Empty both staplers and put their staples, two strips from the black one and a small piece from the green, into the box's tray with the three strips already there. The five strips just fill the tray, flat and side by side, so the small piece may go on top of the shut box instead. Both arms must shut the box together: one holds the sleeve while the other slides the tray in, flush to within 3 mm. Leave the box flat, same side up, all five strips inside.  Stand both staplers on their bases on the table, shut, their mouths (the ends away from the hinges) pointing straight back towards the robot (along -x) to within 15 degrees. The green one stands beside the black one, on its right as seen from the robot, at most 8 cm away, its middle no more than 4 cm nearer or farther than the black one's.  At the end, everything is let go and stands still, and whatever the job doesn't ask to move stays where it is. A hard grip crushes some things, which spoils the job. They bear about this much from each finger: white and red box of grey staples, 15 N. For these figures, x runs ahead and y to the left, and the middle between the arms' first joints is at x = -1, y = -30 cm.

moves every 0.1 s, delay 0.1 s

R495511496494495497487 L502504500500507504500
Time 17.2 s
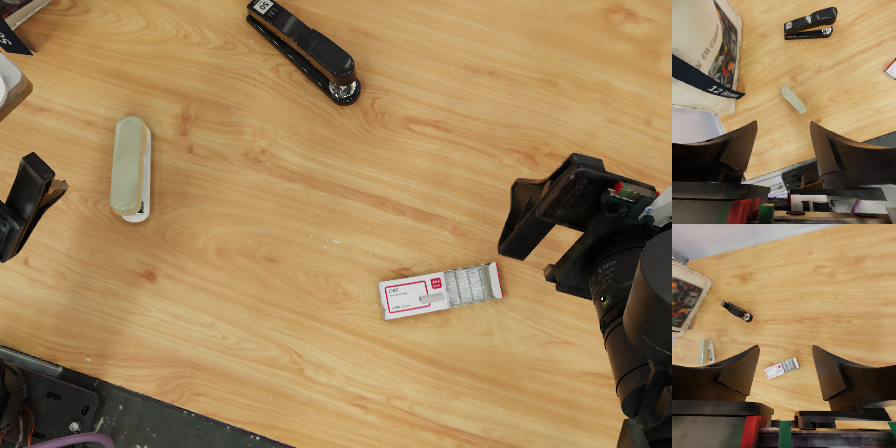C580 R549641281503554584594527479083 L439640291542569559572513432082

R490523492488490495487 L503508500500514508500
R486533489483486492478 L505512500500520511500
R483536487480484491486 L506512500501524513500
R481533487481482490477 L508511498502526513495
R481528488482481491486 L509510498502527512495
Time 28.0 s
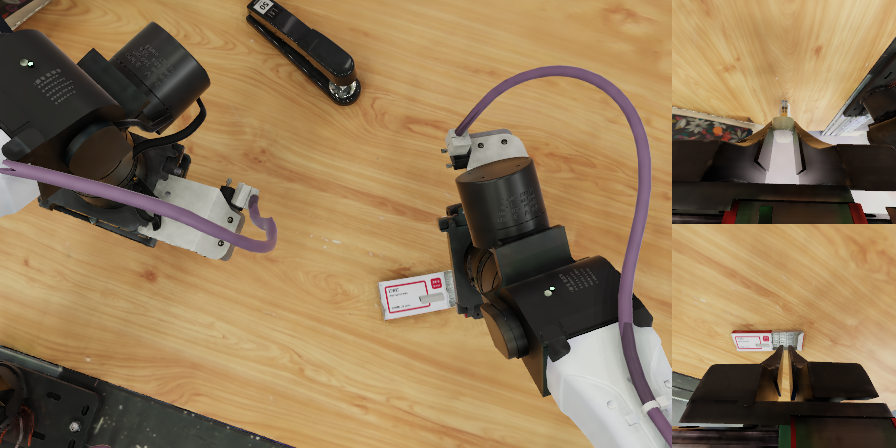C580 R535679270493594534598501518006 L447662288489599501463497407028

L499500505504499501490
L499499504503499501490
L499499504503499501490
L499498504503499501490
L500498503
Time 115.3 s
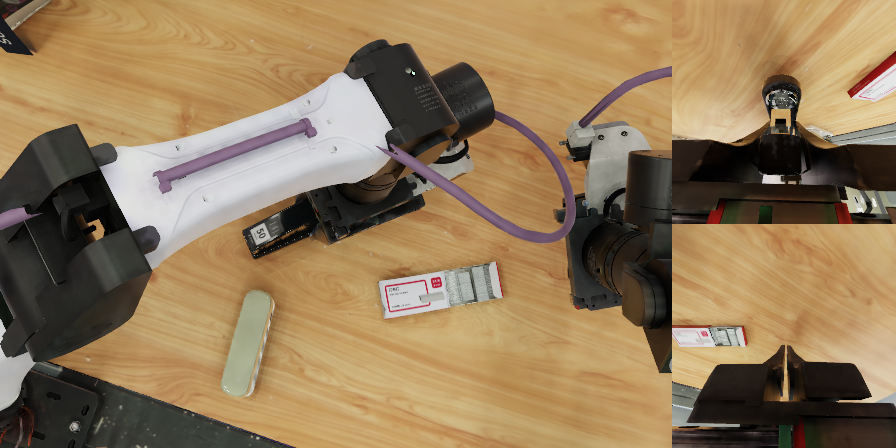C580 R561680272494594534598500518001 L496680284486599493537499407035

R491500503 L489475492501528500490
R481500506 L486482492501530501490
R482500506 L482487491500530502490
R490499506 L482489492500531502490
R500499507500504500500 L484491493501531502490
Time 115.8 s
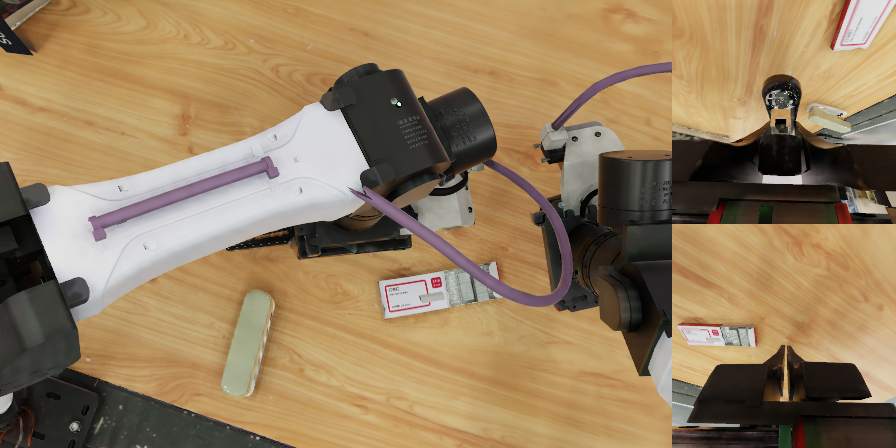C580 R556680272492594534598500522001 L493672280486599497507498400035

R503499507500505500500 L487493495502531501490
R503499507500504500500 L489495495502531500490
R503499507500504500500 L490498496502531499490
R503500506500503500500 L491499497502531499490
R502501503 L492500498502531498490
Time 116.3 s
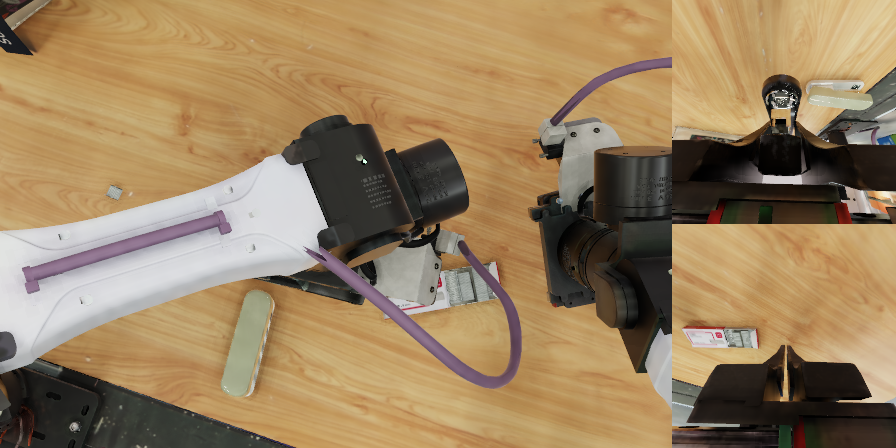C580 R555680273492594534598501520001 L486669275484599501473497404035

R502501501 L493501498502532498490
L493501497502532498490
L494501497503532498490
L495502497503531498490
L495502497503531499490
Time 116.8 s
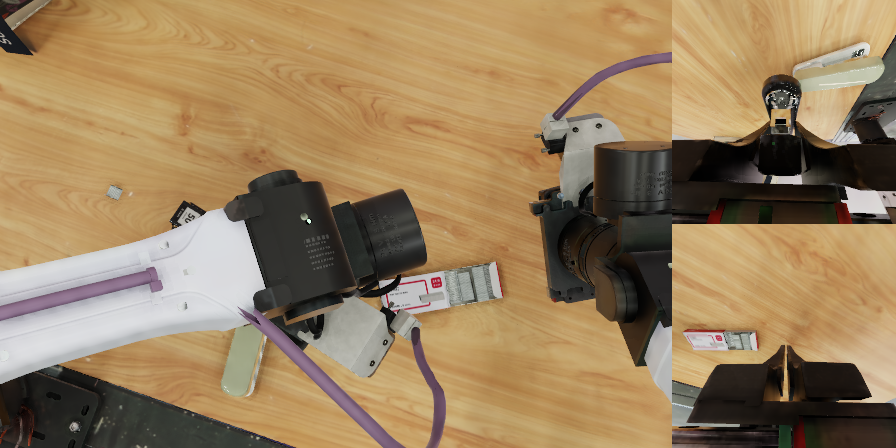C580 R556680274493594534598501519001 L480669271487599506441497420035

L495502498502531499490
L495502498502531499490
L494502497502531499490
L495502496503531499490
L495502496503532499490
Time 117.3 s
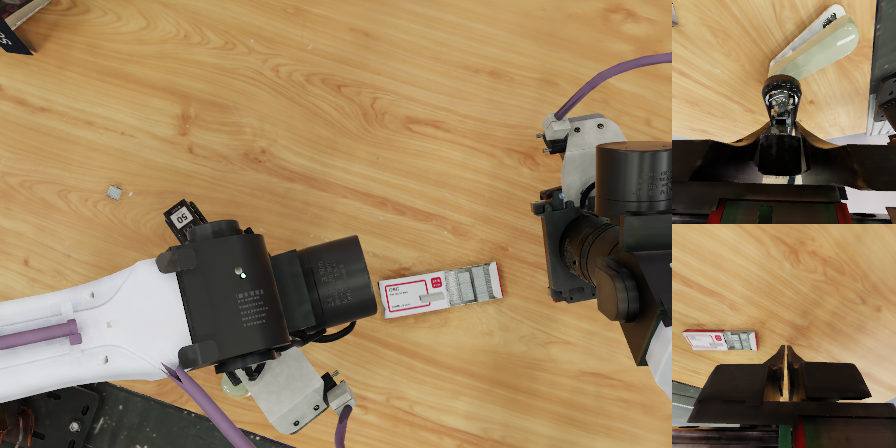C580 R556680274493594534598501518001 L475669267490599510417497445035

L496503496503532499490
L495503497503531499490
L496503496502531499490
L496503496502531499490
L497505495502531500490
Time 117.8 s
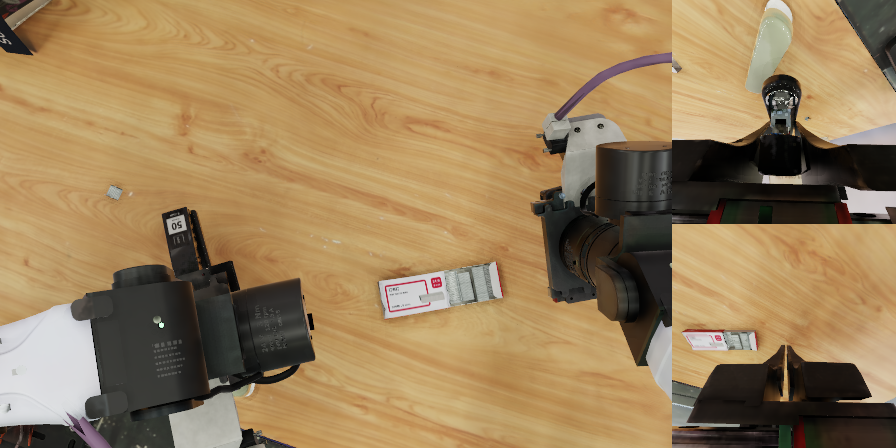C580 R556680273493594534598501518001 L469668264495599512403498478035

L497507494502532500490
L497516494502532500490
L497525494502532500490
L500530497502524499490
L506531499502517499490
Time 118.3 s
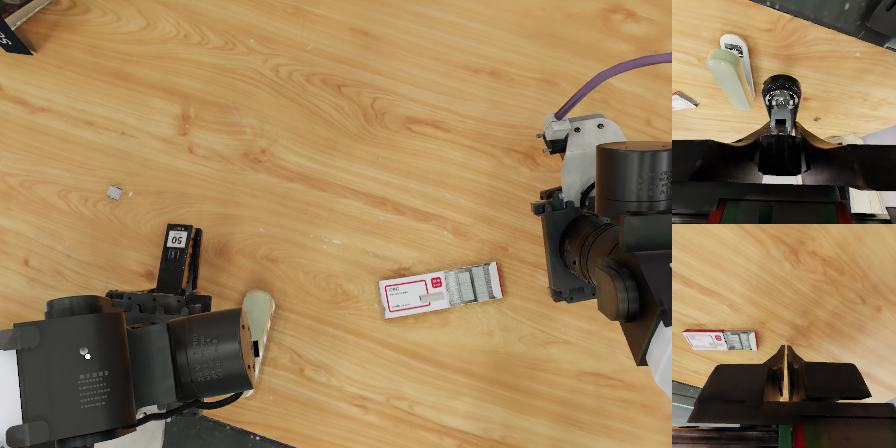C580 R556680273493594534598501518001 L463673260499599513401497512035

L512521501502510497490
L515519502502506497490
L514519503502504497490
L511522503501502499490
L508518503
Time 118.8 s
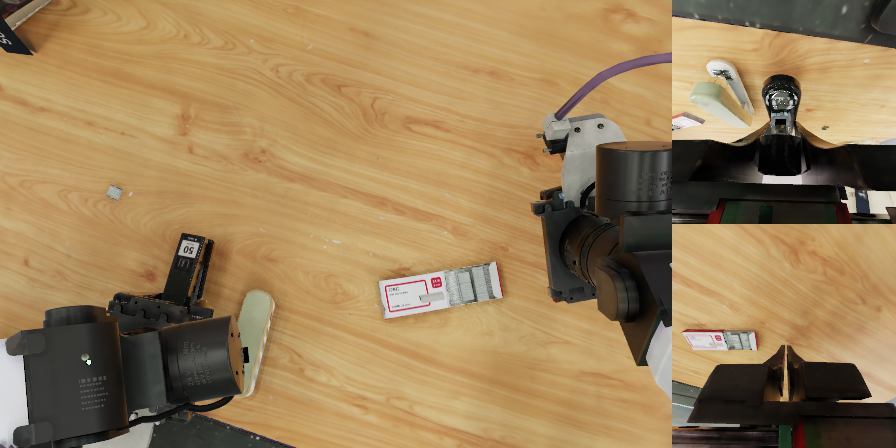C580 R556680273493594534598501518001 L463680259502599513403499522035

L508516503
L508514503
L507516502
L506516502
L506516502
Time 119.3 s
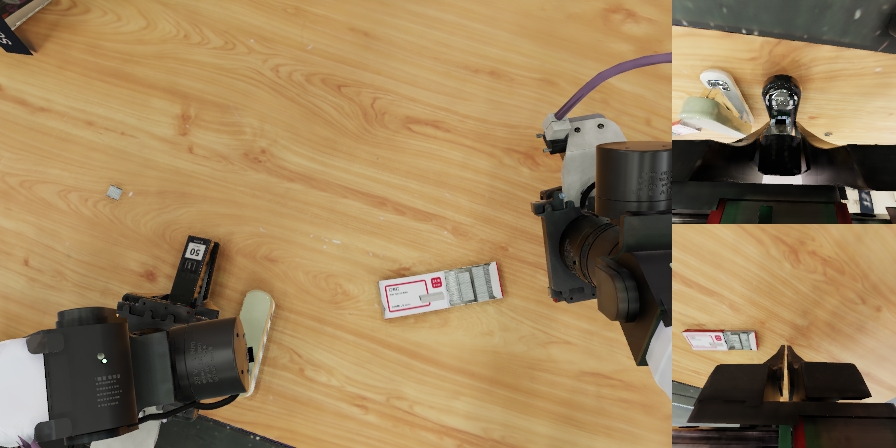C580 R556680273493594534598501518001 L464684259502599513403499523035

L506515502
L505513502
L505510502
L505508502
L505507502
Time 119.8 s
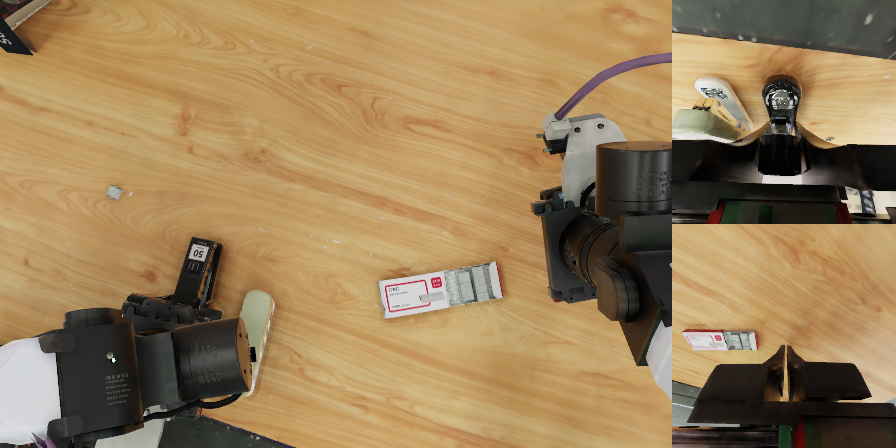C580 R556680273493594534598501518001 L464687260503599513403500523035

L504507502
L503506502
L502503501
hold
hold
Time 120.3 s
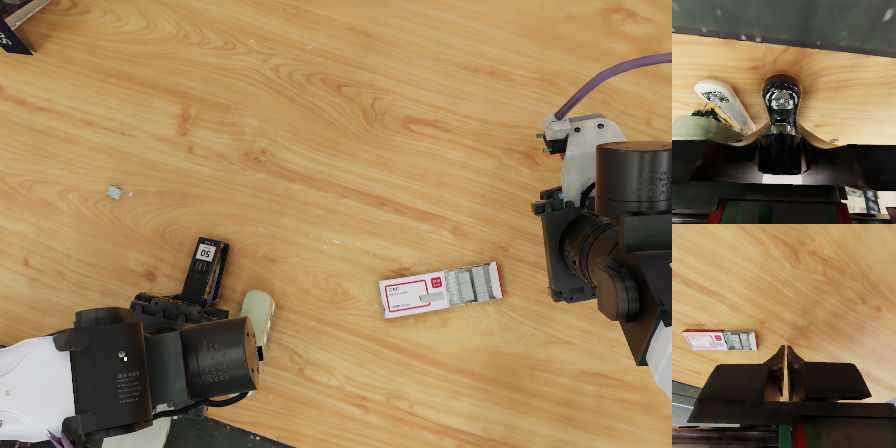C580 R556680273493594534598501518001 L466688260503599514403499524035

hold
hold
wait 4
L499500500500500500514
L499500500500500500512
L499500500500500500510
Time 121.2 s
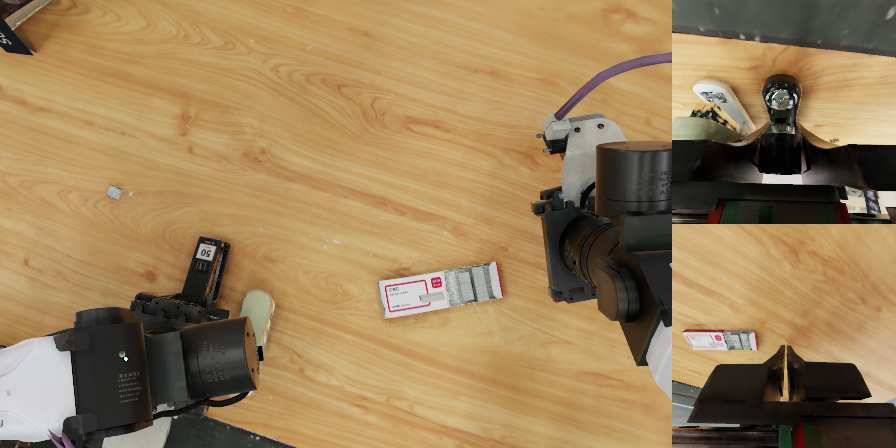C580 R556680274493594534598501518001 L465688260503599514403499524040

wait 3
L500486499
L500472499
L502459499
L504449500
L502448500
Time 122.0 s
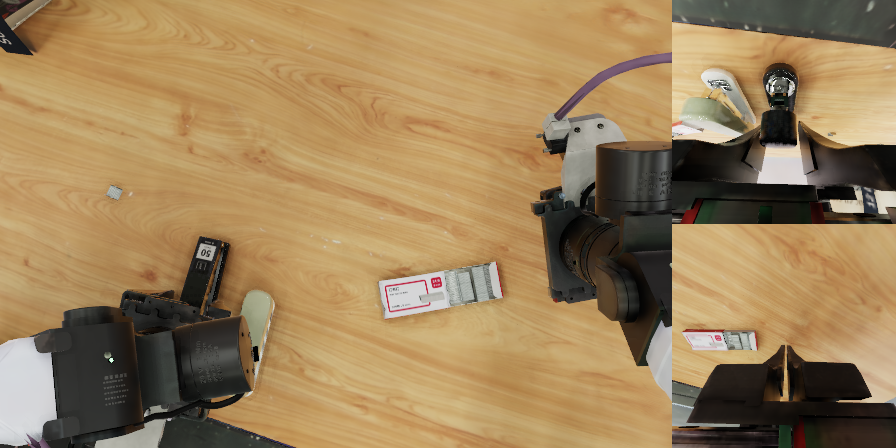C580 R556680273493594534598501518001 L466682260504599514403500524046

L497450499
L500462500496495500500
L504473500493490497500
L509486500490484493500
L514492499487480490500
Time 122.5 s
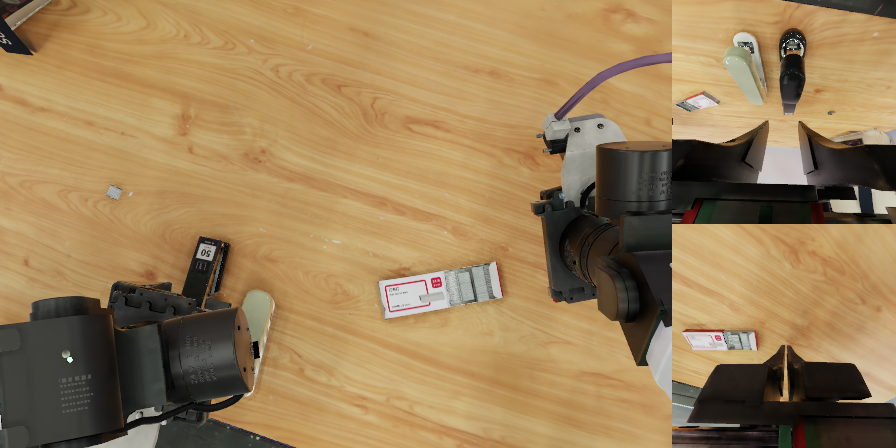C580 R556680273493594534598501518001 L468668261506599513402503521046

L520495498485478487500
L526496497483478485500
L532496497483478482500
L536495497483478481500
L538494498484478480500
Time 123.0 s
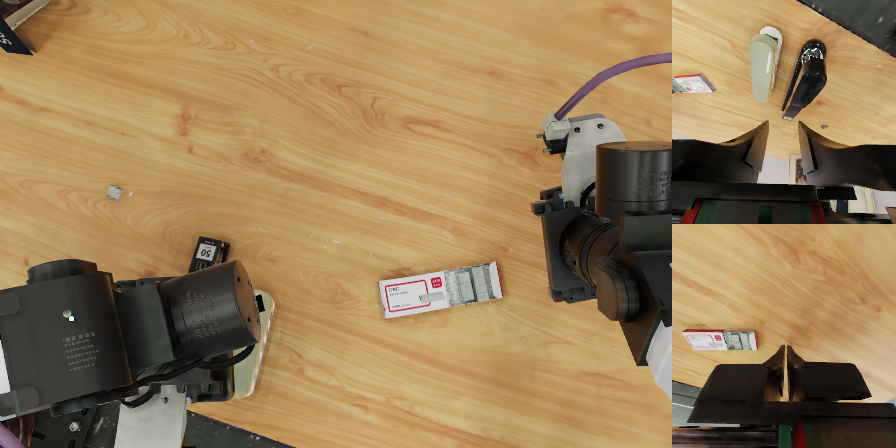C580 R556680273493594534598501518001 L471669261513599501401513496046

L538493498484477480500
L539493499484477479500
L538493499483477479500
L538495499483477480504
L536497498482477481500
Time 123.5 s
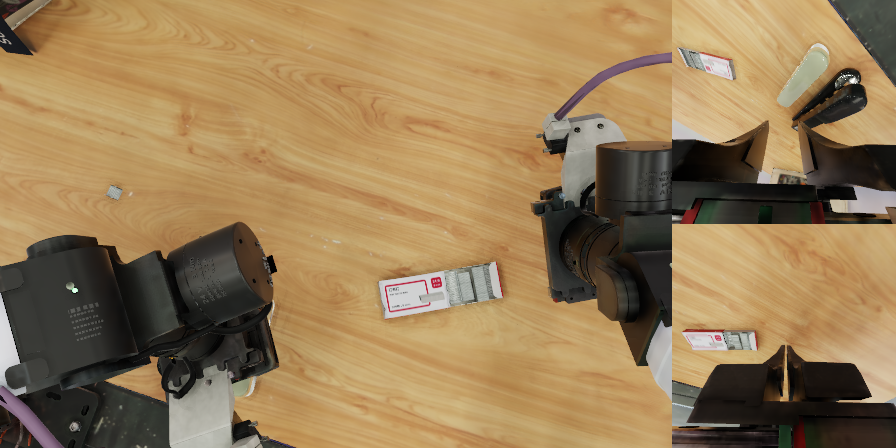C580 R556680274493594534598501518001 L480669262532594493409529469046

L534499497482478482500
L533499498482478481500
L534497499482478480500
L536496500482478480500
L537494500482478480500
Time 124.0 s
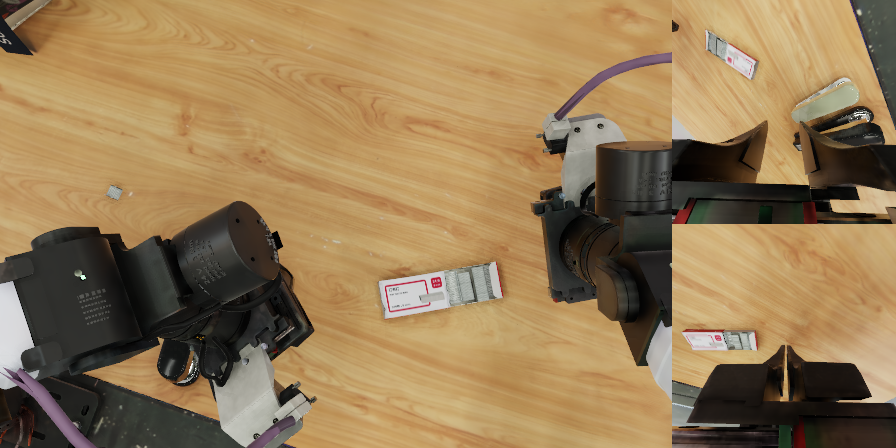C580 R556680274493594534598501518001 L487671262549586488426534442049

L538493501483478479500
L538492500483478479500
L538491500483479479500
L539489501483479478500
L540489501483479478500
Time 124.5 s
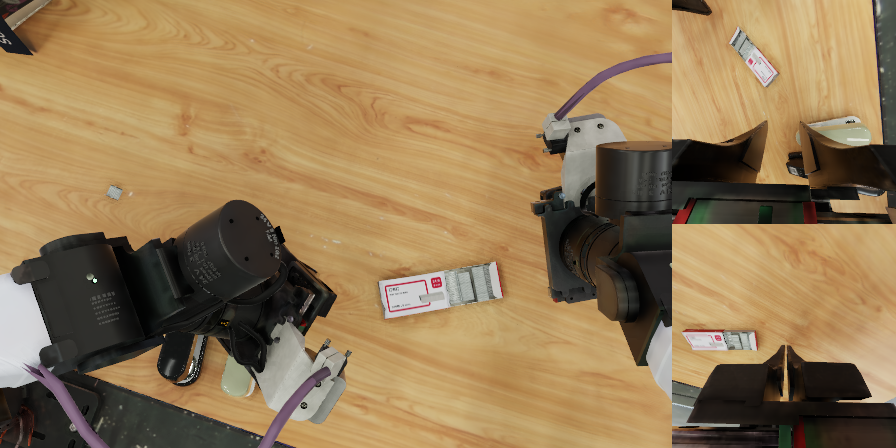C580 R556680274493594534598501518001 L495673262564576491450533420049

L539488501484479478500
L540486501484479477500
L540484503485479477505
L540483505486478477505
L539482507487477477500
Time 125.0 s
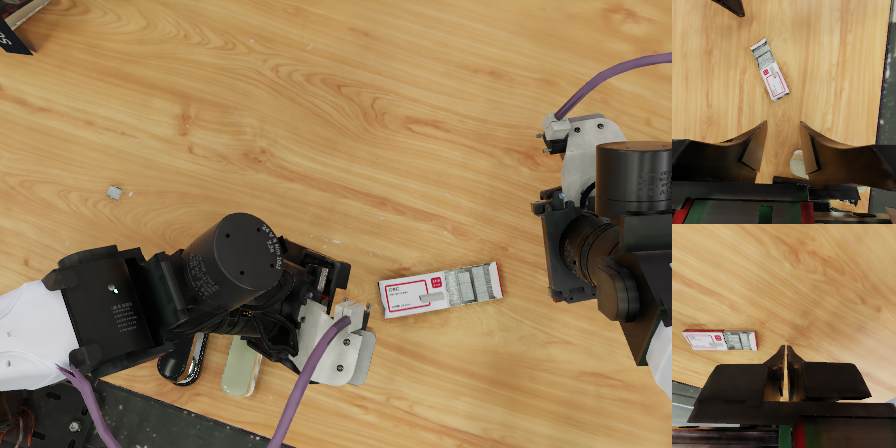C580 R556680274493594534598501518001 L503675262577564496477522405052

L538482508487476477500
L535481508487476476500
L533481509487476476500
L528483508490481479500
L525483508494487482500
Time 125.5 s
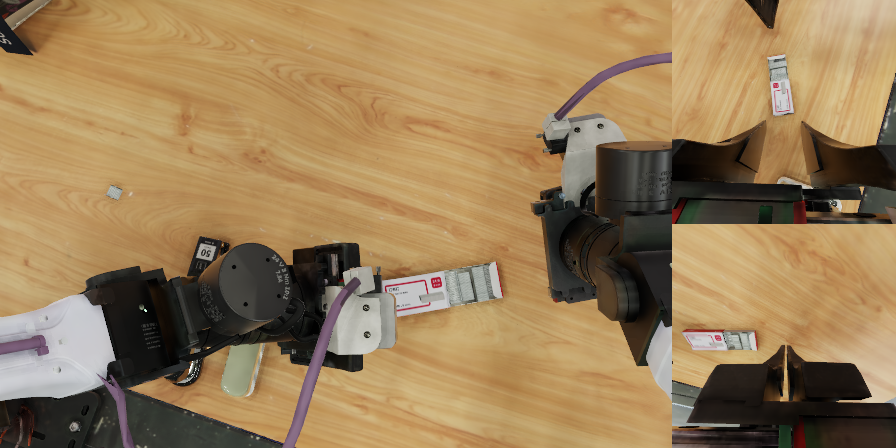C580 R556680274493594534598501518001 L510678262585552509504509401054

L522484507497492485500
L519486506498494487500
L517489504499496488500
L516491502499497489500
L515490502500498490500
